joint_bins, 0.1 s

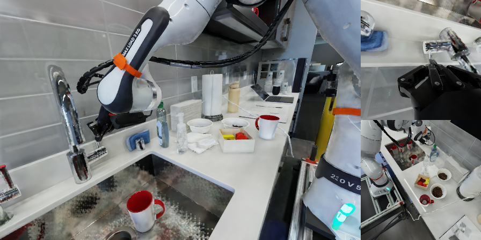R joints 12 33 12 -113 10 181 -6, 692 291 123, 51 30 -81, -30 94 16, 0. Camera 106 452 354, 64 -70 -32, -74 -67 -5

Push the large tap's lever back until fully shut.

127 124 129 123 128 129 128 0
